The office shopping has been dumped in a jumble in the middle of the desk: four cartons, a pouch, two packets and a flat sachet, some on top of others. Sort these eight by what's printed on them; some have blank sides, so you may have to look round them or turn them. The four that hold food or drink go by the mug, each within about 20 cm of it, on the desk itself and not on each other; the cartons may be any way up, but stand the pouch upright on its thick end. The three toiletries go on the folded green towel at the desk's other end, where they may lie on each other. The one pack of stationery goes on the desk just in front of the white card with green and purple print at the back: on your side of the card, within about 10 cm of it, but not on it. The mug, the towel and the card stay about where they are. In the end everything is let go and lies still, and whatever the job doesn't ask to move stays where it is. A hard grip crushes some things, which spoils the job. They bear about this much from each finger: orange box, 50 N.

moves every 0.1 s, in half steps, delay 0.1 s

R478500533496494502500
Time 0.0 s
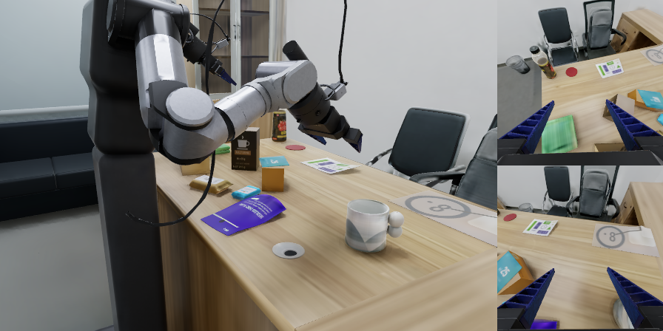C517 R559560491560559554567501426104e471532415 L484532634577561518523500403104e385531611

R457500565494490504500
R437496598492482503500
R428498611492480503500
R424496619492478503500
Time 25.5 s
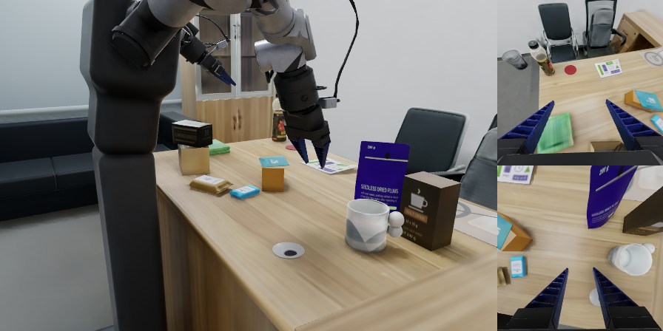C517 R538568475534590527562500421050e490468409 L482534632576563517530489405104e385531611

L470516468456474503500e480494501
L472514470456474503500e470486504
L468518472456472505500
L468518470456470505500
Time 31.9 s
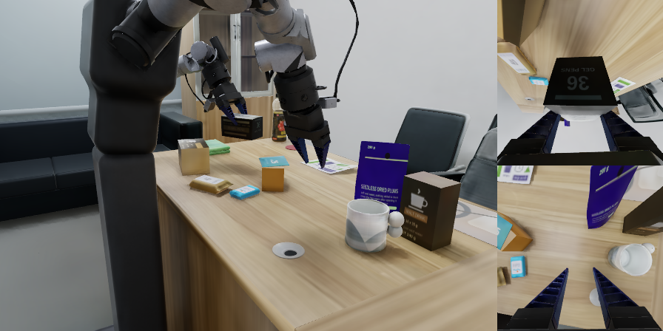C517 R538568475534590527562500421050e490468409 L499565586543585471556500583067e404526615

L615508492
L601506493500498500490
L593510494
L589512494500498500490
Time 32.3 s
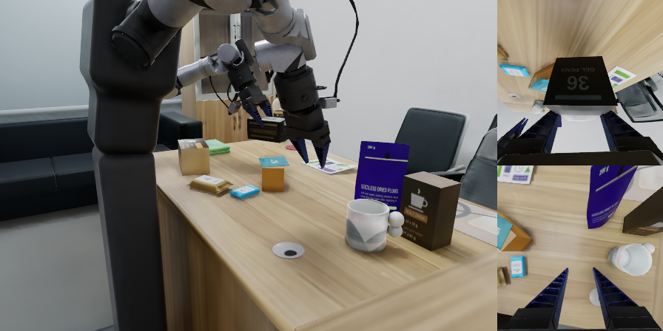C517 R538568475534590527562500421050e490468409 L523567584544585471555500583066e427525608

L593534494500496500490
L601554493
L577586493
L556604498
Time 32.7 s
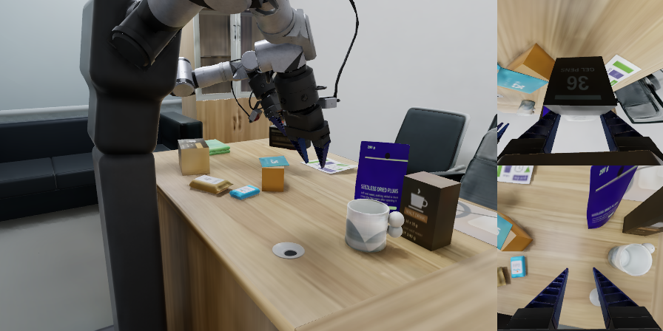C517 R538568475534590527562500421050e490468409 L541580582545585472555499584066e440523598

L526600502
L508582503
L502552502
L500532498
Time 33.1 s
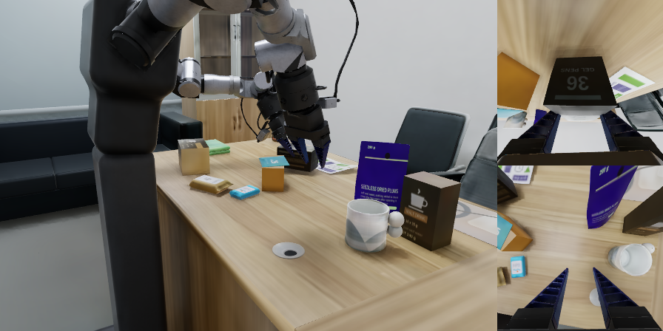C517 R538568475534590527562500421050e490468409 L543595583544585472554500584066e446523591

L504508498
hold
hold
hold
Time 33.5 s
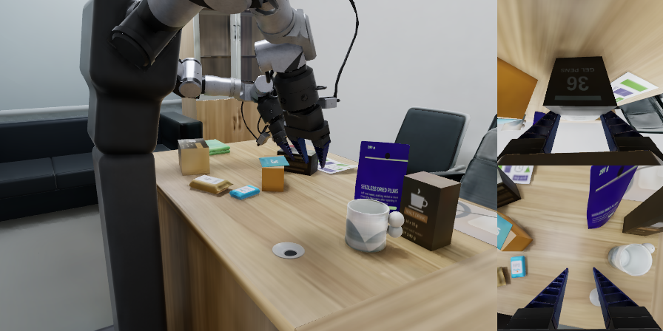C517 R538568475534590527562500421050e490468409 L543595583544585472554500584066e447523590

L500502498498498500514
L500502498500498500513
L500502498500500500510
hold
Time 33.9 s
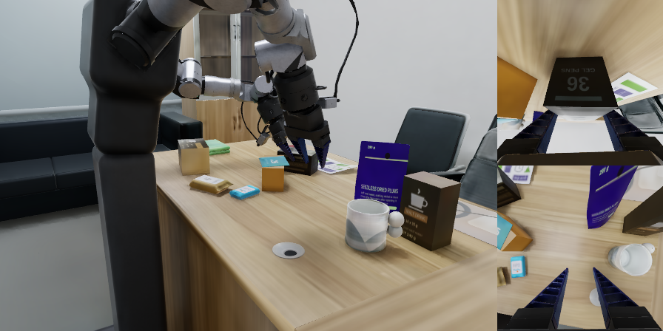C517 R538568475534590527562500421050e490468409 L543596583545585472554500584078e447523590

hold
hold
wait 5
L500472500
L500444500
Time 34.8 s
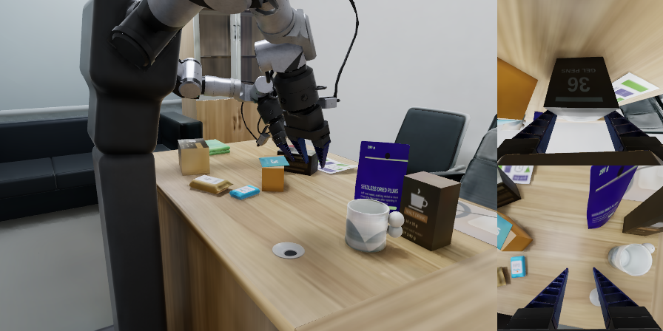C517 R538568475534590527562500421050e490468409 L543592582544585471553501585078e446523592

L494424496506508498500
L483418483510514499500
L469436460520530497500
L454460441528542498500
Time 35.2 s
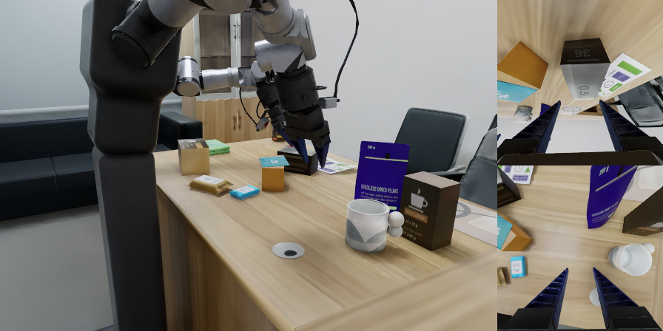C517 R538568475534590527562500421050e490468409 L540578578542587473562494578078e443522596

L445484430530548500500
L444492432530552500500
L442500432530552502500
L444500432528552502500
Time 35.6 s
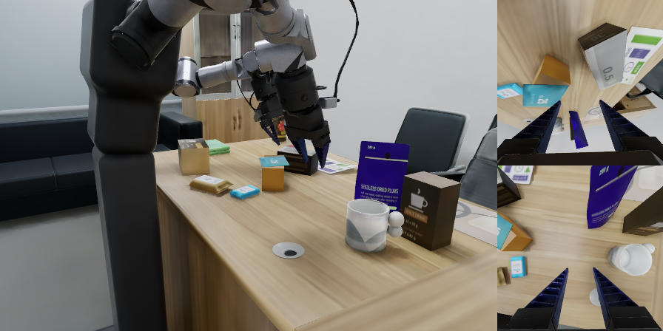C517 R538568475534590527562500421050e490468409 L528576564532592479585481549078e442523597

L445500428526554502500
L445500426524554504500
L445500426524554506500
L445500426522554505500
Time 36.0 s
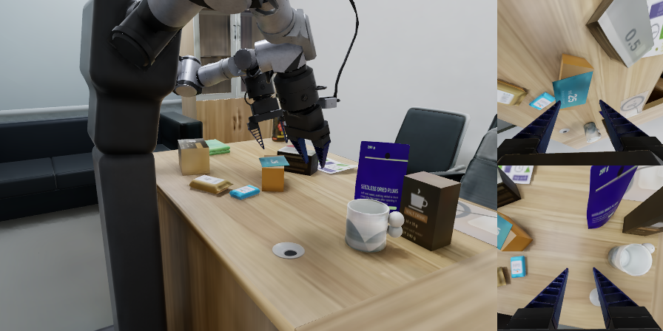C517 R538568475534590527562500421050e490468409 L517576549522596485597479509078e446521594

L445500426520556505500
L443502428520556507500
L443506428517556509500
L445512428515556509500e536464466
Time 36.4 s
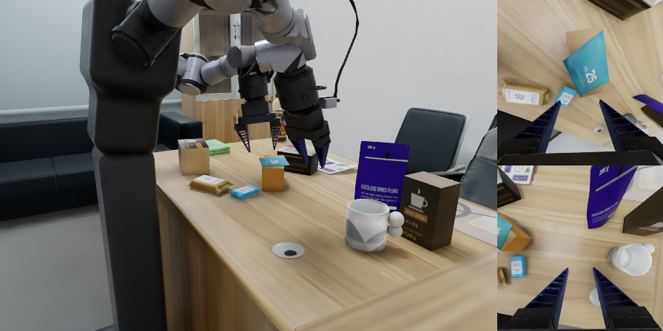C517 R538568475534590527562500421050e490468409 L505577533512599491593485466078e452519587

L448534436513550509500e532466468
L456554447513546509500
L468568466507530509500
L485570483504514504500
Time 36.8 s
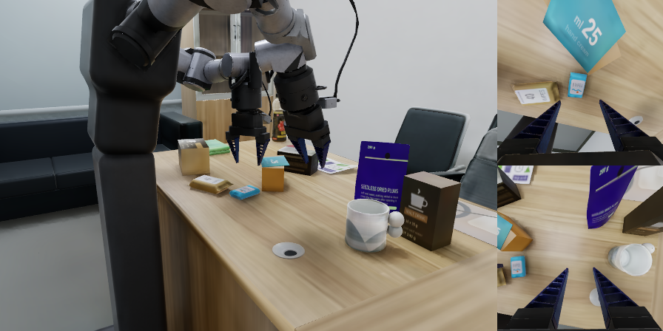C517 R538568475534590527562500421050e490468409 L495586521504600496578494438078e456516580

L494546502e500502494
L496516500e504492500
L504500506
L502500504
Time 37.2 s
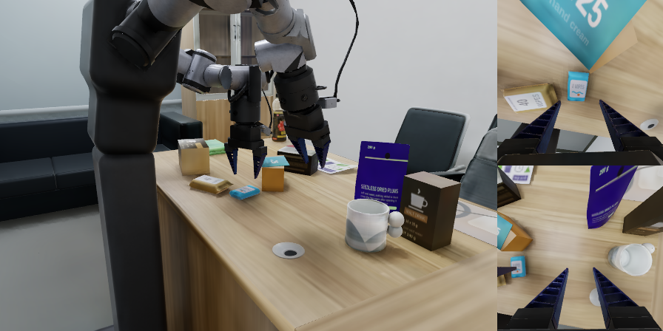C517 R538568475534590527562500421050e490468409 L495591521503600497577495436078e456517578

L500500504
L500502504
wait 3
L498522502500514500500
L496542504500530500500
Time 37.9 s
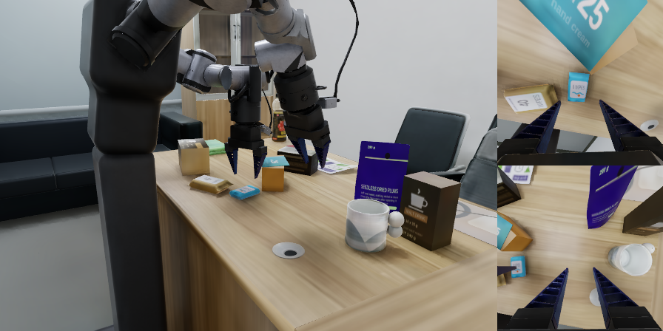C517 R538568475534590527562500421050e490468409 L495594521504600496572495430078e456518577

L496556504500518500500
L498560496
L496546496
L498530498
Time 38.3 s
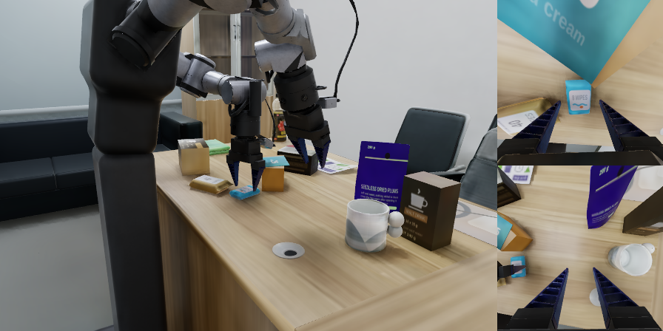C517 R538568475534590527562500421050e490468409 L494604522503600496568495427078e455521576

L500514498500502502460e504496494
L498504498500502502460e506492496
L502498498500500500465
L500500498500500500483
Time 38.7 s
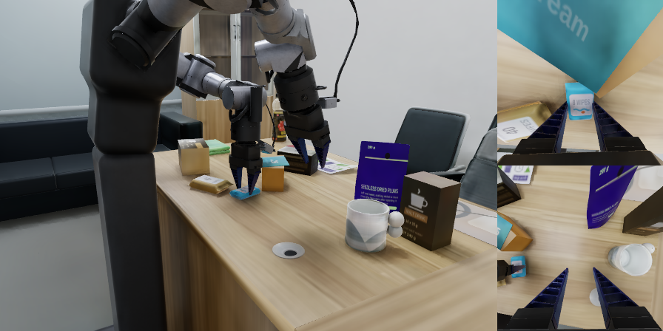C517 R538568475534590527562500421050e490468409 L494605522503600496568495427045e455521576

L500500498500500500485
L500500498500500500485
L500500498500500500485
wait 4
L500476500
L500452500
L504442500
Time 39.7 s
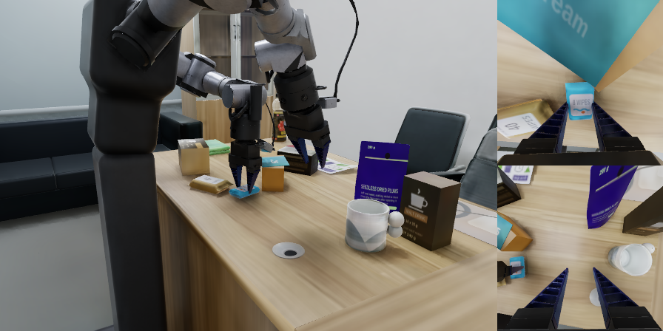C517 R538568475534590527562500421050e490468409 L494601521502600497568496427045e456519576

L504446500
L502468500
L502488500
hold
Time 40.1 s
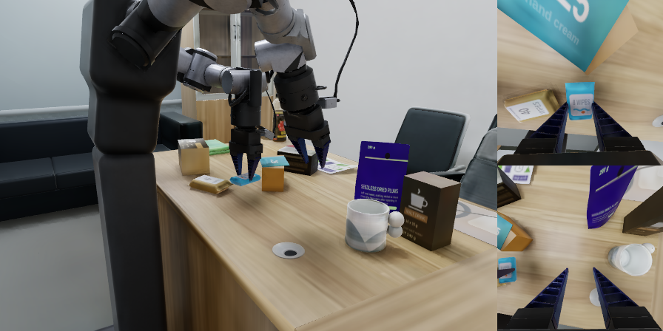C517 R538568475534590527562500421050e490468409 L494594521503600496568495427045e457515578

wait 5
L500470506
L501440512
L506430536500504498490
L502436560
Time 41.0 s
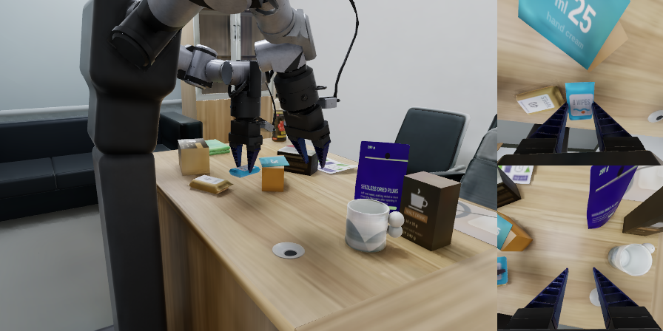C517 R538568475534590527562500421050e490468409 L494585525502600496567496426045e456512583

L501464596500506498490
L500488614500508498490e460476587
L497504628500506500490e450480585
L495506626500508500490
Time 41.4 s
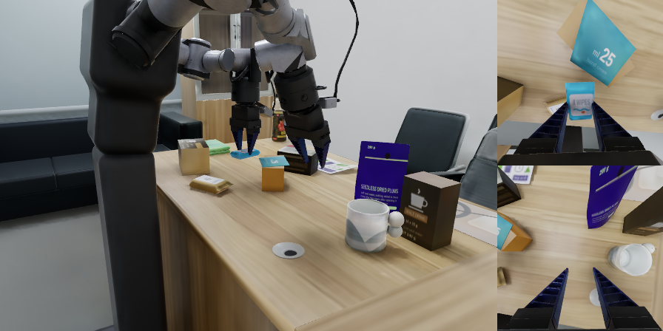C517 R538568475534590527562500421050e490468409 L494580548503600497563495423044e450507598

L491508628500506500490
L489506626500506500490
L481506627500506500490
L477506627500506500490
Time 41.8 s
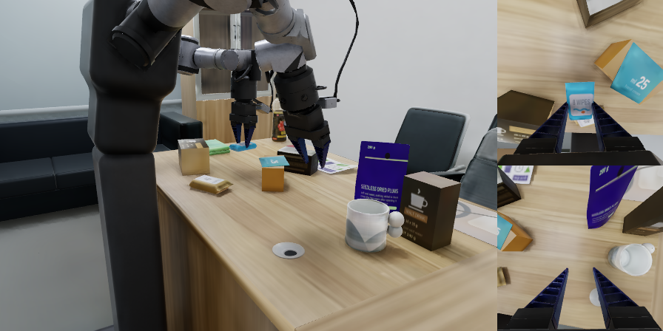C517 R538568475534590527562500421050e490468409 L491581575503600497558495419044e437504612

L467508626500504502490
L462508624500504500490e431500537
L454508621500506500490e427500535
L446508619500506500490
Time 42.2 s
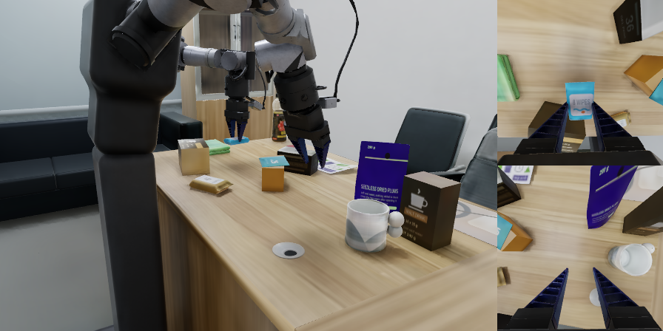C517 R538568475534590527562500421050e490468409 L482582604502600496553496415044e421501621

L442508616500504500490
L436508616500504500490
L432508614500504500490
L430508614500504502490
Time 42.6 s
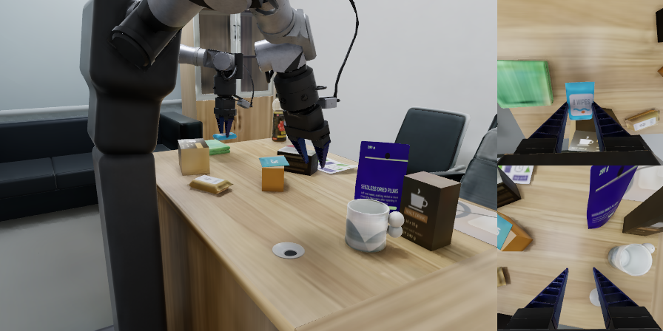C517 R538568475534590527562500421050e490468409 L470583624502600496549495413044e410499626

L437520602500504502490e458506505
L443532594502502500490e468516502
L462550560
L480560535
